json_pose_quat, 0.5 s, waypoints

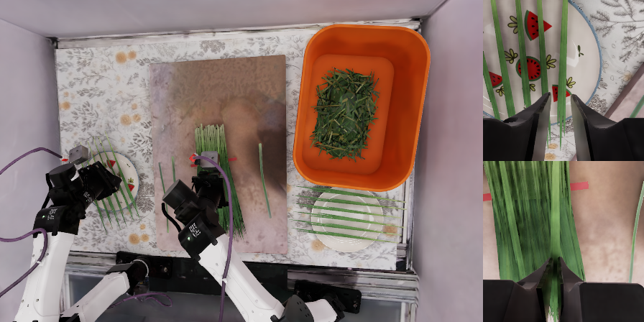R 325 49 93, 41 5 -91, 13 -99 1, 7. L 299 389 72, 33 18 -93, 48 -88 0, 21. Camera 477 -119 872, -10 14 -99, 9 -98 -15
{"right": {"position": [0.325, 0.049, 0.093], "rotation": [0.010, -0.976, -0.062, -0.209], "gripper": 0.007}, "left": {"position": [0.299, 0.389, 0.072], "rotation": [0.050, -0.951, -0.243, -0.185], "gripper": 0.021}}

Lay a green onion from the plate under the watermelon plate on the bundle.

{"right": {"position": [0.332, 0.058, 0.085], "rotation": [0.018, -0.974, -0.072, -0.216], "gripper": 0.006}, "left": {"position": [0.300, 0.389, 0.057], "rotation": [0.045, -0.954, -0.236, -0.180], "gripper": 0.022}}
